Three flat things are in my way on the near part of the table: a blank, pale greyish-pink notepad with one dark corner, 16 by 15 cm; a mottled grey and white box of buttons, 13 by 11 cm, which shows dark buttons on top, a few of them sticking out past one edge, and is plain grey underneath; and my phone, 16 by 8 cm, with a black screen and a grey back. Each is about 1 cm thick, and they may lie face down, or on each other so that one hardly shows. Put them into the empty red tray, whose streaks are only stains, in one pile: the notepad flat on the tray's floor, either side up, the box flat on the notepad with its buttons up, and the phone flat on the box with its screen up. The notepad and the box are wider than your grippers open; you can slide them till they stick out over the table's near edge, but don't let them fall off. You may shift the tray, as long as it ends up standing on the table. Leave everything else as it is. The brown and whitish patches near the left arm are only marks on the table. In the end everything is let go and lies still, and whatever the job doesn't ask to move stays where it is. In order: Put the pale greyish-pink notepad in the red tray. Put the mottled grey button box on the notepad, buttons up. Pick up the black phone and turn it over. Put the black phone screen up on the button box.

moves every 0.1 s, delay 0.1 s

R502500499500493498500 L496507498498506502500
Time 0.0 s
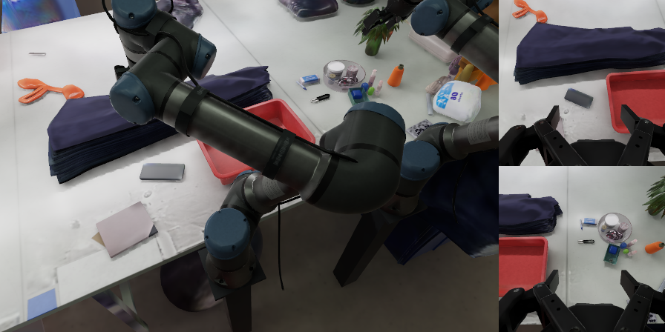C550 R600632500479588544591501541088 L433629429479587545593503538087

R503500498501485496500 L492515495496513503500
R506501498501474493500 L484529490492524506500
R507500498502468492500 L480536488490531507500
R509500497502464491500 L477543486488536508500
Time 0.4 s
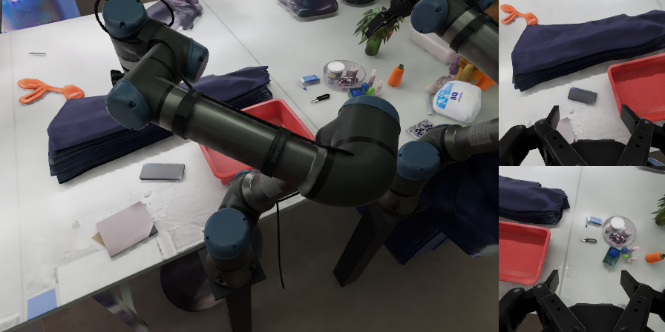C550 R601632499475589538576494564088 L428638426484589542599512512087

R509500496502463490500 L477544486489537508500
R510500496502463490500 L476546485489538509500
R510501497502463490500 L476545485490538509500
R510501497502463491500 L476546485490538508500
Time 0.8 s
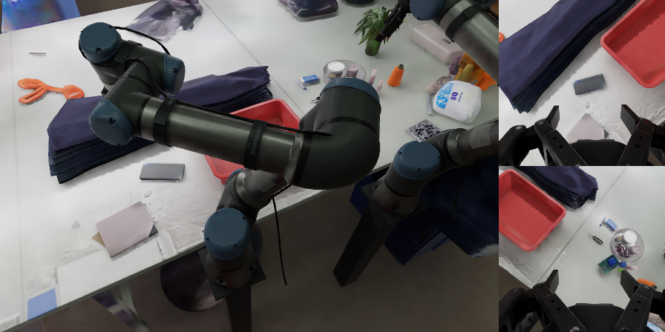C550 R605632497470592527537485592088 L420654421493594534591521463087

R509501497501463490500 L476546485491538508500
R509500496501464490500 L475547485491538507500
R509500496502464490500 L475548485491538507500
R510500496502463491500 L475549485492538507500
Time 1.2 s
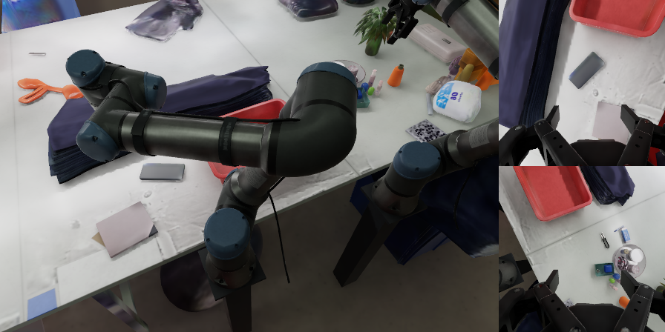C550 R608633496472595515489482598088 L411671415499597525560521423087

R510500497502463491500 L476549485493539507500
R510500497502463491500 L476550485493539506500
R510501497502463490500 L476551485493539506500
R510501497502463490500 L476551485493539505500
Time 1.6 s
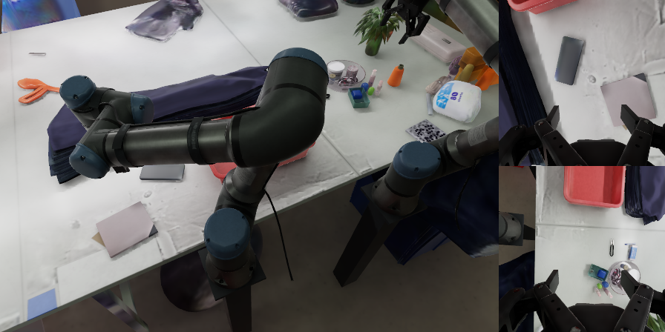C550 R612633494479598505444484581088 L402690410501599516513516402087

R510501497502463490500 L476551485494539505500
R510500497502463491500 L475552485494539504500
R510500497502463490500 L475553485494539504500
R509500498501466491500 L476553485494539503500
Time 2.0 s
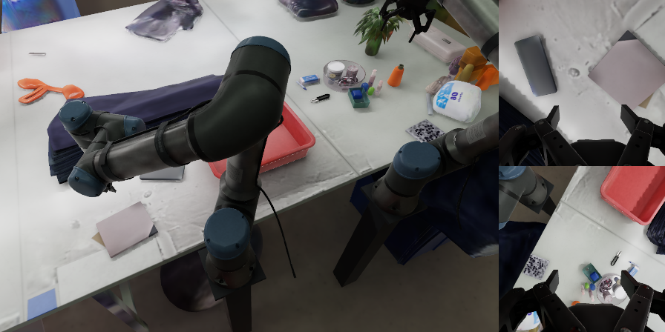C550 R616634493490600500411491545088 L393709405501600508463508407087

R508500498501469491500 L477553485495539502500
R506500499501477494500 L479547486496534501500
R504500499501483496500 L482541488496530501500
R503499500501492498500 L487529492497521501500
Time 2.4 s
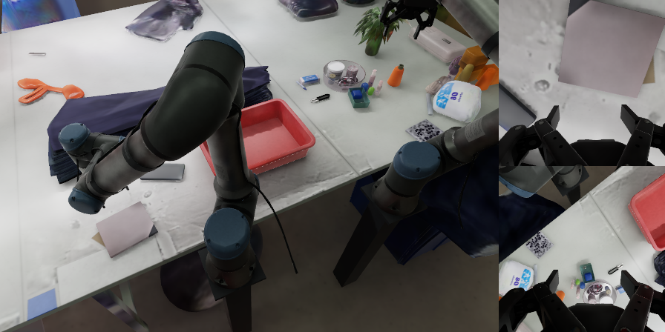C550 R618634493499600500401499514088 L385726400501600502426502432087

R501500500500497499500 L491521494498515501500
L496510497499506500500
L499504498
L500500500
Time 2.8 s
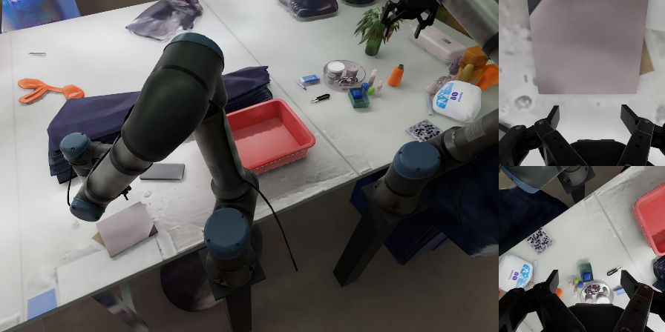C550 R619634492500600500401500512088 L383732398501600500418500442087

hold
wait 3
L499511504500501500500
L499521507
L502524502
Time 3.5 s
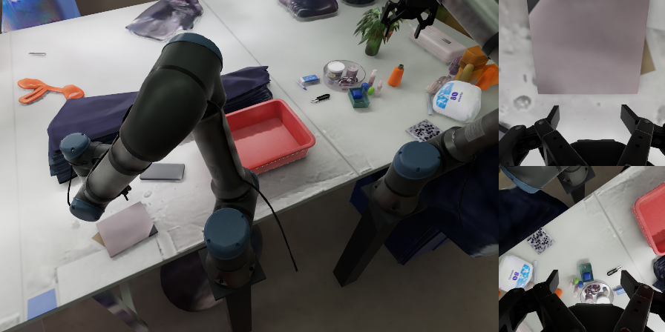C550 R619634492500600500401500512088 L382735400500600500418500443087

L506518494
L515510481500503500500
L522504473500505500500
L527500466500506500500
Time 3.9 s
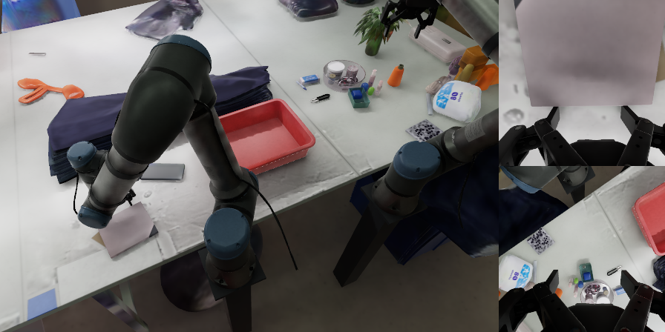C550 R619634492500600500401500512088 L387740395501600500416500446087

L526499465500505500500
L526500464500505500500
L525500465500506501500
L523500465500506501500
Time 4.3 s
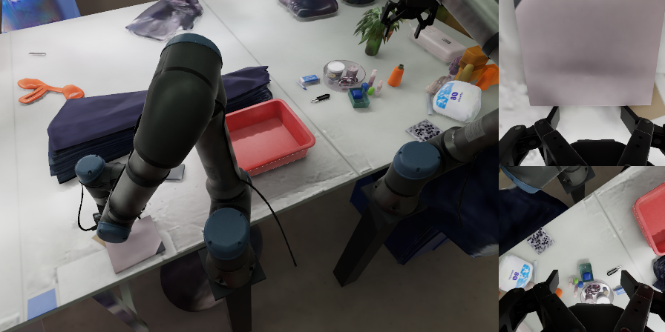C550 R619634492500600500401500512088 L396740382500600500412500452087

L521500467500506500500
L517499473500504500500
L514500480500503500500
L507500489
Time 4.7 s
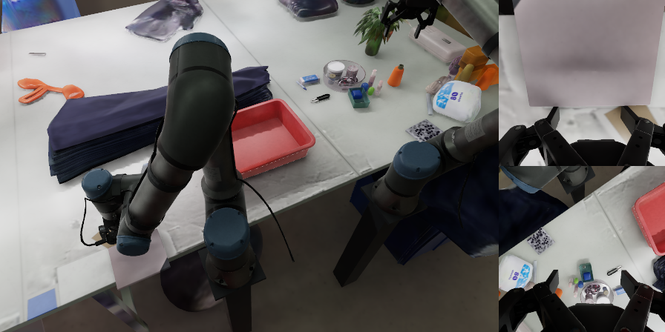C550 R619634492500600500401500512088 L403739372500600500410500457087

L503500495
hold
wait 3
L499485504
L497469507
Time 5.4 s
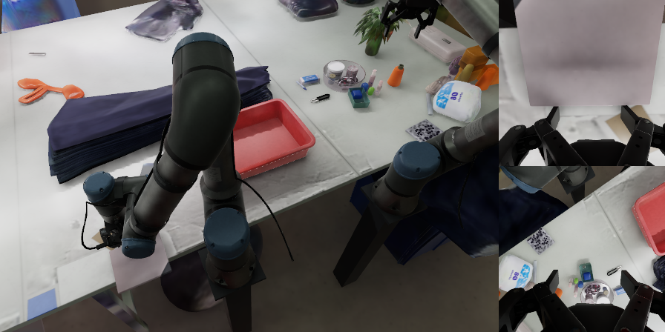C550 R619634492500600500401500512088 L404739371500600500410500457087

L498460502504492500460
L503464493508485501460
L510474479515474501460
L514482470518468501471
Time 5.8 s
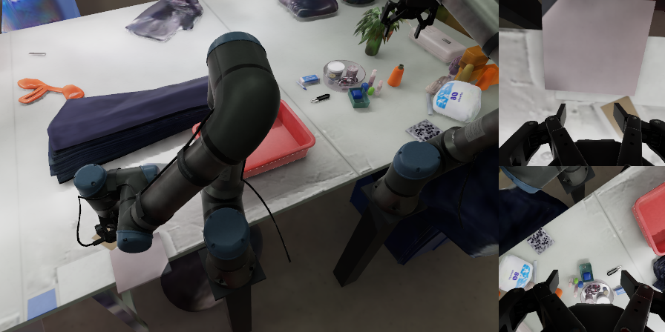C550 R619634492500600500401500512088 L405725369499600509418504444055

L517489464521464500487
L516490464520464500500
L516492465521465498500
L517495464522466496500
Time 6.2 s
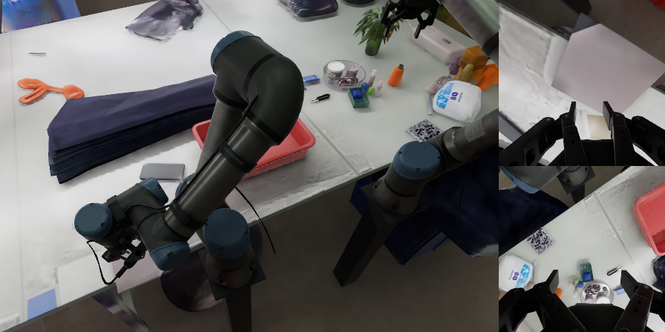C550 R619634492500600500401500512088 L411721356490594533451524416042

L517499464524467493500
L517502464524468492500
L516504464525469490500
L516506464526470490500
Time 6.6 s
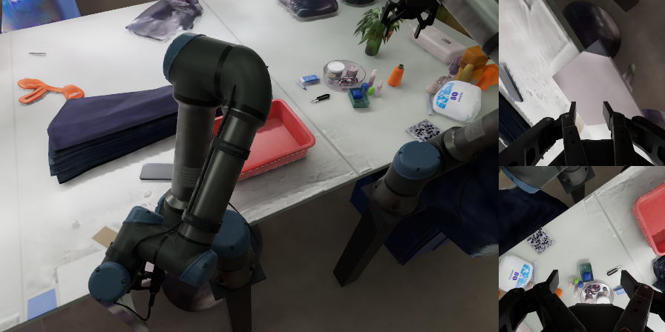C550 R619634492500600500401500512088 L418722343480582554491553416042

L514507467525473490500
L513507470522475491500
L509505477516482493500
L507503483511487495500
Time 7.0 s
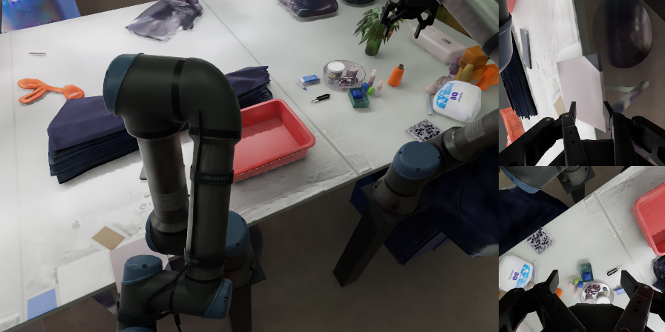C550 R619634492500600500401500512088 L422724332469567568523574437042

L503501492505495498500
L501500497502498499500
hold
hold
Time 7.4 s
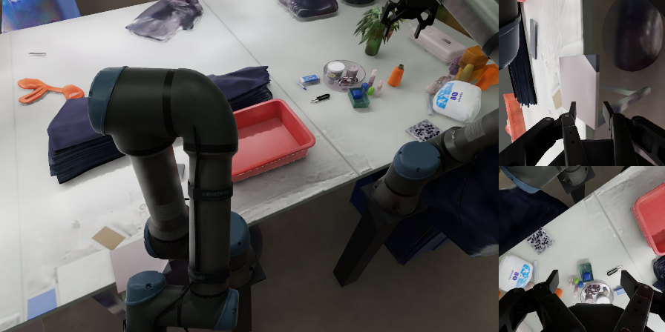C550 R619634492500600500401500512088 L423725330468564569527577442042

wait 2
L500504499507500503500
L500508499514500506500
L501515498525500511500
L501519498530500514500
L501521498534499516500
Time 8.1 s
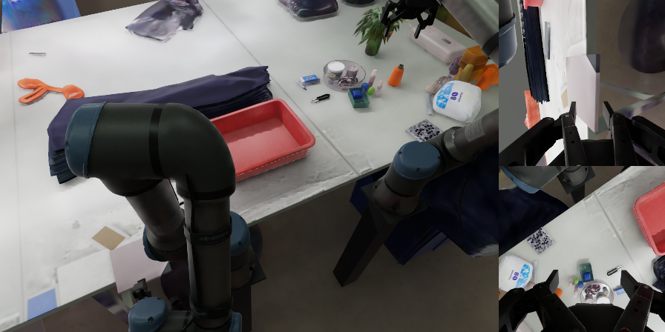C550 R619634492500600500401500512088 L423729329462540584517592464042

L500520499533499516500
L495515510525500512500
L490511521517500509500
L486504530508500504500
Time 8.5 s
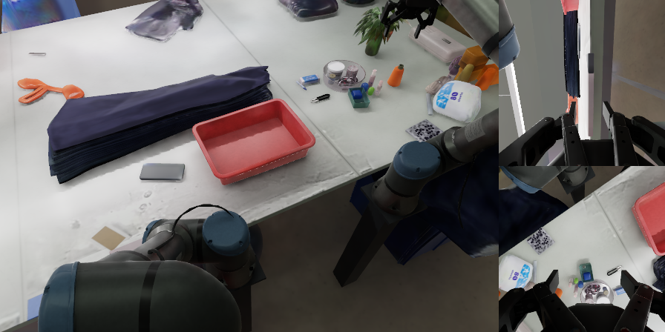C550 R619634492500600500401500512088 L422735332458503591501600497042

L486502531504500502500
L489500526
L491500521
L495500511500500500460
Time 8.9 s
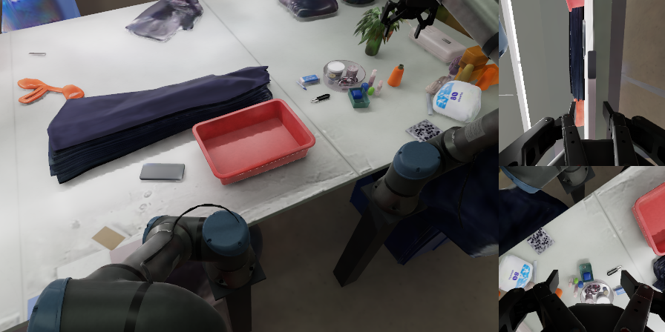C550 R619634492500600500401500512088 L418736342458500591500600500042

L498499505500500500460
L500500500500500500460
L500500500500500500475
L500500501500500500488
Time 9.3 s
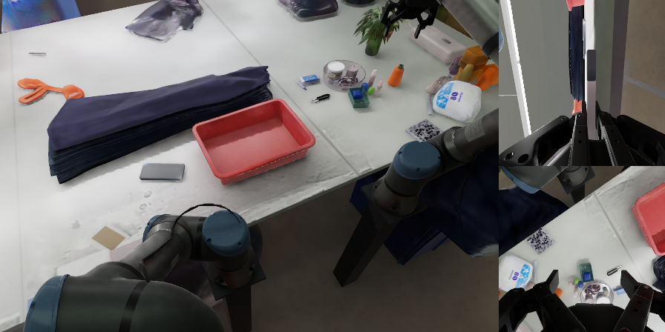C550 R619634492500600500401500512088 L417736343458499591500600500012

L500500501500500500488
L500500500500500500488
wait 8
L500487501
L501473503499501500490
L503461516497512500490
L505460528494522499490
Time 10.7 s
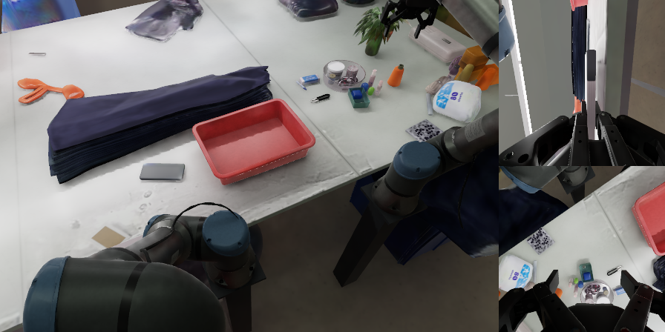C550 R619634492500600500401500512088 L417728344461500592500600499012

L507456542492532499490
L509453546491535499490
L513452552490536500490
L517454554489535501490
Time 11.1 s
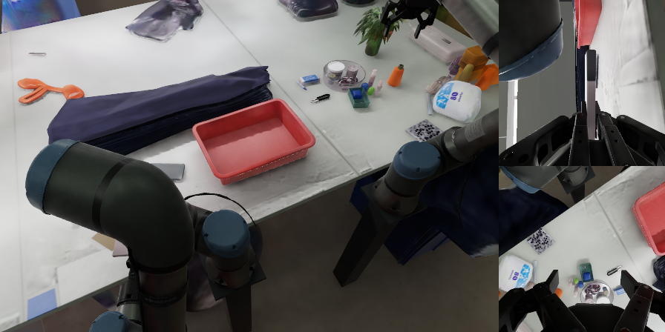C550 R619634492500600500401500512088 L420711361503511599499599489012

L522459558488531503490
L526463559488528503490
L531468561488524504490
L535470562489522504485
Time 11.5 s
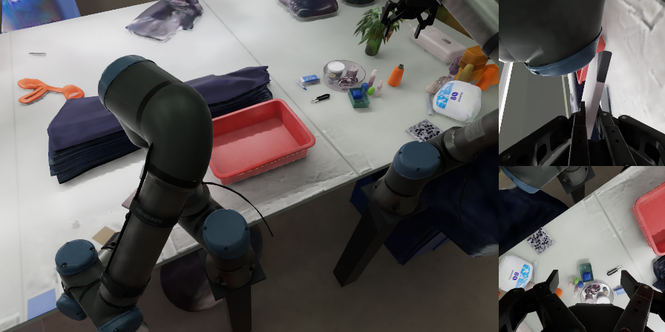C550 R619634492500600500401500512088 L429697382538527589487596476018

L537474563489519505482
L538476564490517505480
L541481563490516505478
L541484563490515506478
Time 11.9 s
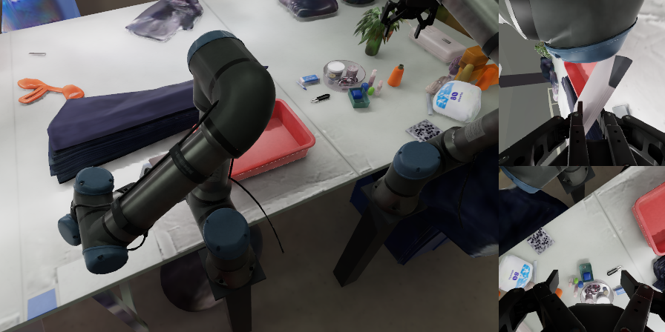C550 R619634492500600500401500512088 L443688405554542573474591467019

L541490562491514507481
L541493562492513508488
L543498561493512507488
L544500560493512507488
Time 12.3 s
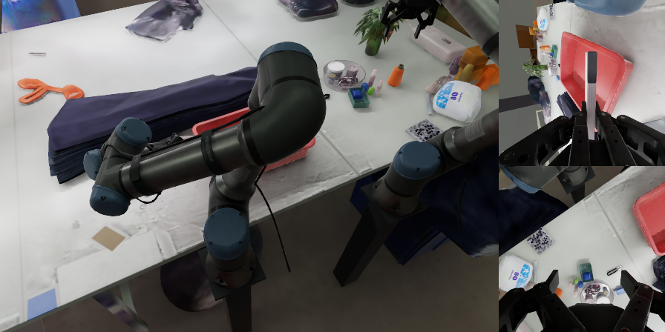C550 R619634492500600500401500512088 L458686428561555557460584463012

L548505558494511506490
L550508556496510505490
L554513551497509503490
L556516548498508502490
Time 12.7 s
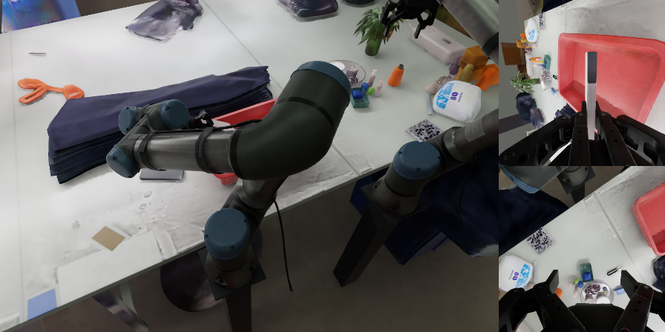C550 R619634492500600500401500512088 L476688449564562546449578464012

L558521544499508501490
L559523542500507500490
L560526539500507499490
L562527537500506498490
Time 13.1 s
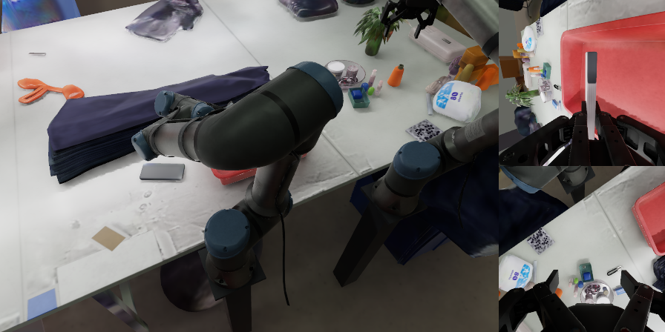C550 R619634492500600500401500512088 L497696465567563539445578469012

L558526533501506498490
L554524531501505498490
L539518523501504498490
L528513517
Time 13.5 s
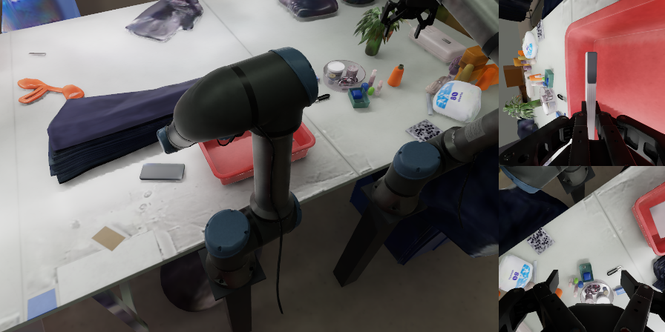C550 R619634492500600500401500512088 L517705477571561535445579473012

L512505508
L505502504
hold
hold
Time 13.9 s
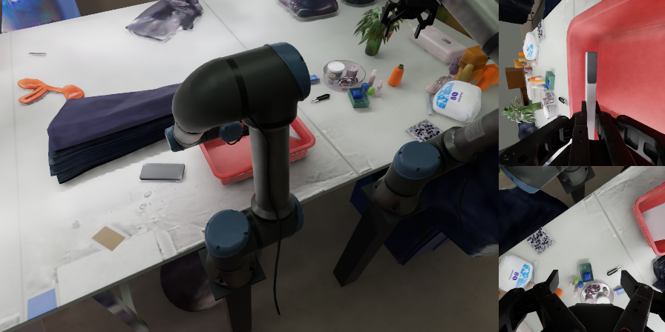C550 R619634492500600500401500512088 L520707478572560534446580474012

hold
L500514500
L500528500
L500533499
L500527500
L500514500500500500528
